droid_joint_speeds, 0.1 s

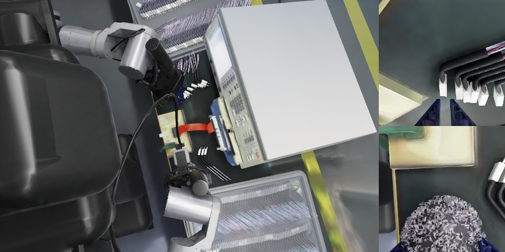R joints -21 -42 47 -124 -42 81 -116, 218 -83 23, 1 35 -94, 100 -3 0, 61. L joints 8 29 -18 -128 28 79 -76, 258 153 22, 25 -24 -94, 69 72 0, 12. Camera 214 -119 1019, 5 18 -98, 97 -26 0

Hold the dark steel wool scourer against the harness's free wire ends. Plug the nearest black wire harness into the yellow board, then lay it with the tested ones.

[0.00, 0.00, 0.00, 0.00, 0.00, 0.00, 0.00, 0.57, 0.00, 0.01, 0.00, 0.00, 0.00, -0.01, 0.00, 0.88]
